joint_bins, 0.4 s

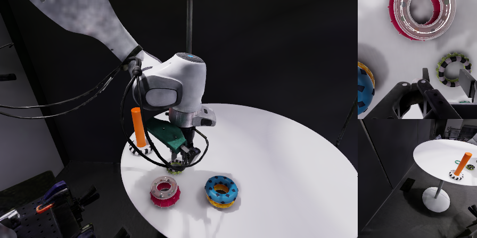R joints -8 17 -10 -128 15 142 -28, 512 -147 73, -2 12 -99, 1 99 12, 46. Camera 190 -492 494, 60 64 -48, 72 -69 -2

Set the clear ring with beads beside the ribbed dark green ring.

117 116 124 113 134 126 108 133
